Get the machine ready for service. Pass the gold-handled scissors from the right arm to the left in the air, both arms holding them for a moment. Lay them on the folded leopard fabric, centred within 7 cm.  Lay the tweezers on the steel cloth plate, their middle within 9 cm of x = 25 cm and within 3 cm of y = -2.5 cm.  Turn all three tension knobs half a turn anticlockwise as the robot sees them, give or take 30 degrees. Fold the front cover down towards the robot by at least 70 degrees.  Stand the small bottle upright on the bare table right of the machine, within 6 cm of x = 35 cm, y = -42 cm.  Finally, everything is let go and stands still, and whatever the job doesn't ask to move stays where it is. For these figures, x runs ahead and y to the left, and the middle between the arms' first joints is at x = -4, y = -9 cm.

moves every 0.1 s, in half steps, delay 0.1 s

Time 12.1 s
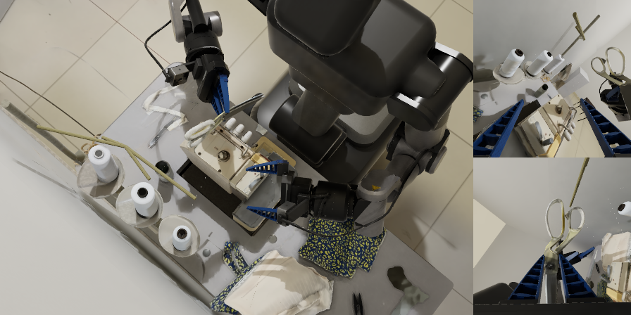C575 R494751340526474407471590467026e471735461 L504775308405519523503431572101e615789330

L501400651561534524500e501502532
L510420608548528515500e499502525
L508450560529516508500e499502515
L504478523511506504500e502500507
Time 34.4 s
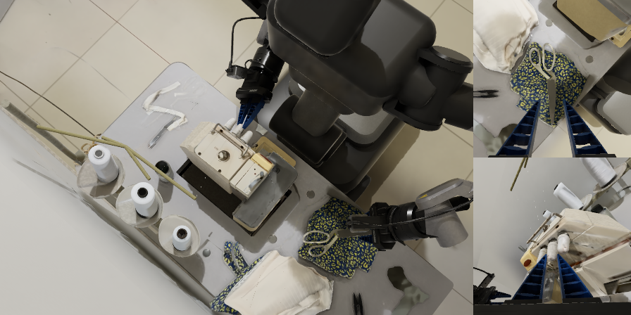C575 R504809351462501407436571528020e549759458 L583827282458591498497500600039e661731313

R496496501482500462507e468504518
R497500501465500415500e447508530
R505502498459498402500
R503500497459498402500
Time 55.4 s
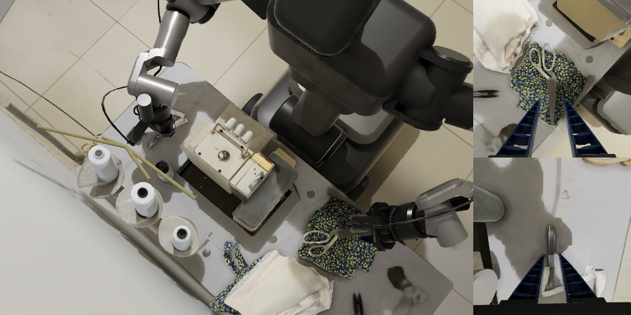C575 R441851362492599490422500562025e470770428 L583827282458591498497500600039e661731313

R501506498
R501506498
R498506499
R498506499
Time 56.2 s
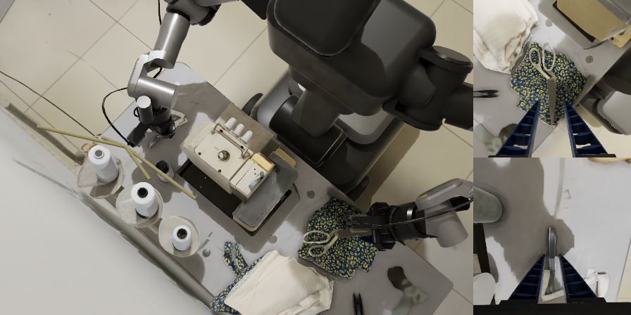C575 R441853362492599490422500562025e470771427 L583827282458591498497500600039e661731313

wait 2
R500500500500500500495
R500498500500500500495
R500498500500500500477
R500498500500500500479
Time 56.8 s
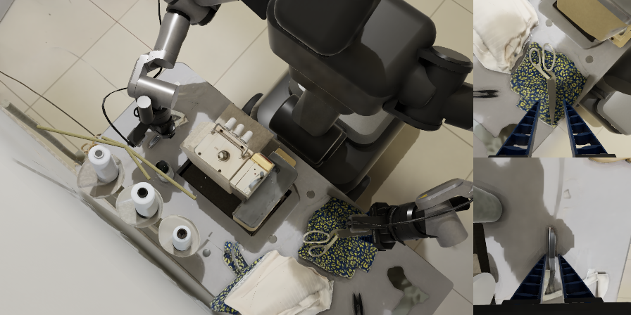C575 R441853362492599490422500562016e470771427 L583827282458591498497500600039e661731313

R498500499500500500490
R498500499500500500490
R500498500500500500490
R496490501
R490480505
R489444502
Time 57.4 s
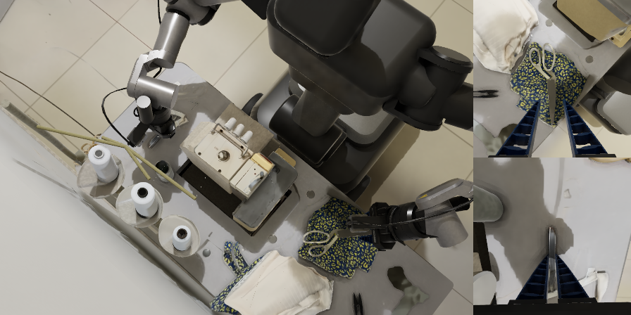C575 R441852362493599490422500562011e470770428 L583827282458591498497500600039e661731313

R492414499
R493442495
R492480497
hold
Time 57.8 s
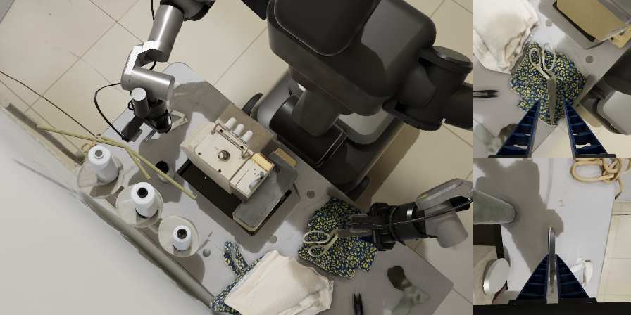C575 R440841362492599490421500562011e467766430 L583827282458591498497500600039e661731313

hold
R510472502488490504490
R522444504476480508490
R527432508473476509490
R531434509473476509490
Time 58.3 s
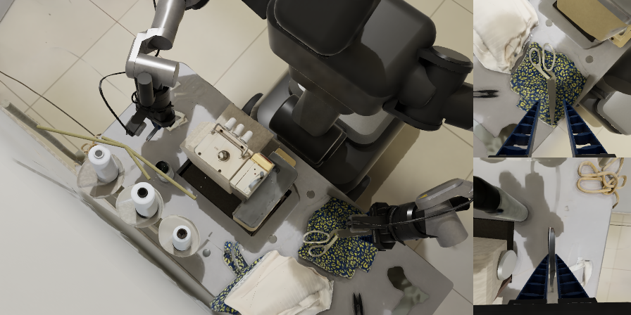C575 R443833362490597478416504554011e469764438 L583827282458591498497500600039e661731313

R534434500478474507490
R541434493483474505490
R545430476487472506490
R551432470490470505490
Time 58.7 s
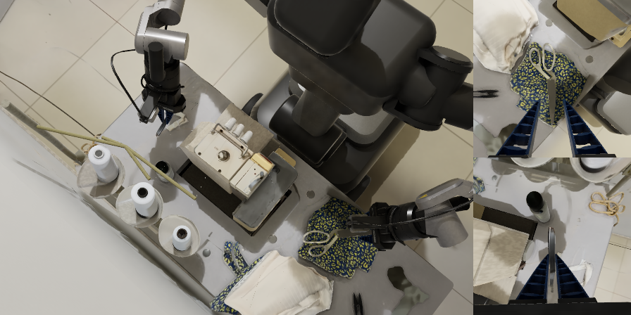C575 R451819360492592461407507535011e471757449 L583827282458591498497500600039e661731313

R555428458494468504490
R558428453497468503490
R563426444497466501490
R566426441501464503490
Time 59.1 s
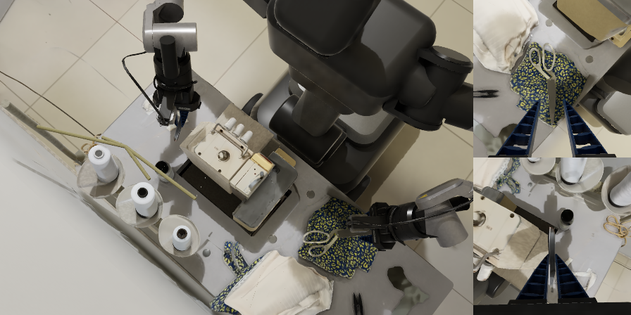C575 R464805352501591458401507513011e465753444 L583827282458591498497500600039e661731313

R566424436501464504490
R567422433499464502490
R569422432499464502490
R567424433501464503490
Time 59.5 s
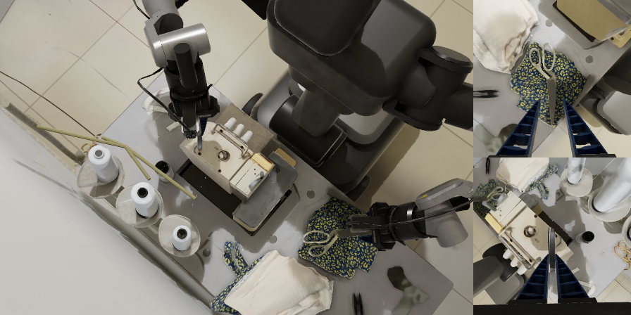C575 R478791341511592461401507488011e455750425 L583827282458591498497500600039e661731313

R569424433501464503490e469438380
R569422433499464502490e478424386
R536452460499480504490
R511482483499494502490
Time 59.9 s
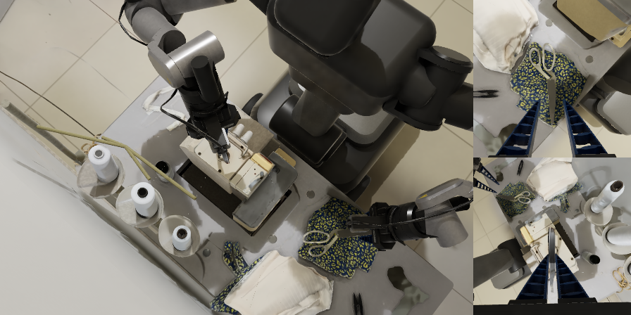C575 R492777329519592466407507465011e450741403 L583827282458591498497500600039e661731313

hold
hold
R506502496e501500496
R522508487505502493490e505502481
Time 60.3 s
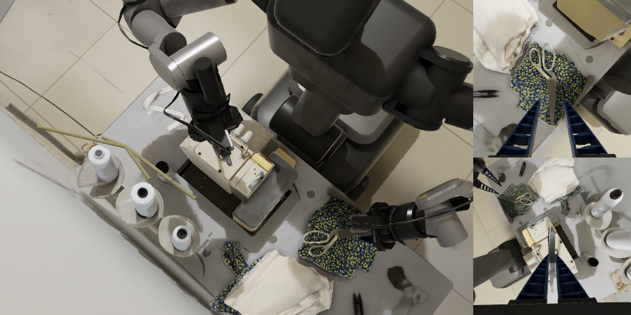C575 R492775328519592467407506464011e450739399 L583827282458591498497500600039e661731313

R542512471510504484490e508502460
R561518460514504478490e515498442
R579524452519506477490e521494425
R590532450526508480490e531488409
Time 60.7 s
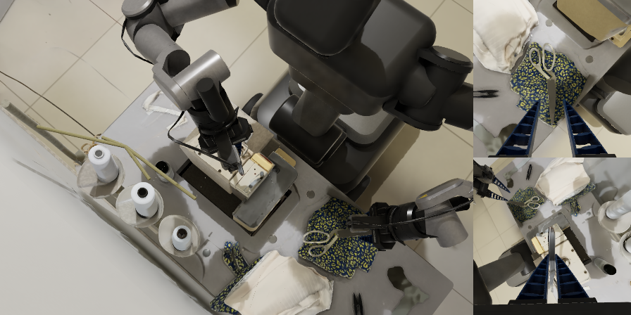C575 R502779322530592473407521468011e452739390 L583827282458591498497500600039e661731313

R597540450531508484490e541480398
R592548452533512491490e552472398
R582558455533516501490e562466399
R569566457532520512490e571460402
